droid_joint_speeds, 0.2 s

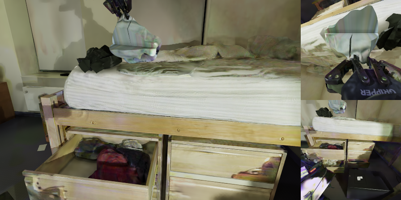R joints 31 2 -25 -82 1 124 -2, 701 83 245, 63 6 -77, -10 99 -1, 29. Camera 70 -501 135, 78 55 -31, 58 -82 0

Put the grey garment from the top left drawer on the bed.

[-0.10, 0.28, 0.02, 0.21, 0.20, 0.18, -0.10, 1.00]
